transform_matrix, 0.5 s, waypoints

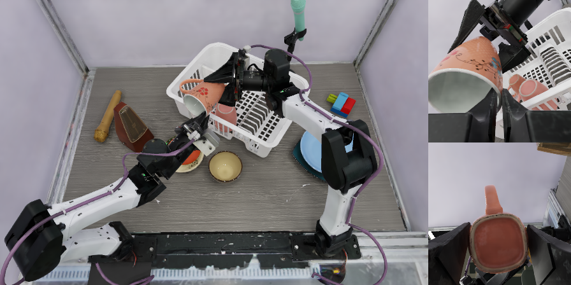R 377 29 301, 13 99 -3, -7 -2 -100, 67. L 294 42 284, 75 -64 13, -44 -64 -63, 7. Camera -166 8 944, 50 2 -87, -1 -100 -2
right matrix: 0.989 -0.066 0.131 0.377 -0.133 -0.021 0.991 0.029 -0.063 -0.998 -0.029 0.301; gripper: 0.067
left matrix: -0.491 -0.439 0.752 0.294 -0.413 -0.643 -0.645 0.042 0.767 -0.627 0.135 0.284; gripper: 0.007

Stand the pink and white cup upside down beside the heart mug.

right matrix: 0.991 -0.058 0.120 0.375 -0.122 -0.015 0.992 0.029 -0.056 -0.998 -0.022 0.303; gripper: 0.026
left matrix: -0.470 -0.448 0.761 0.274 -0.422 -0.643 -0.639 0.057 0.775 -0.621 0.113 0.279; gripper: 0.028
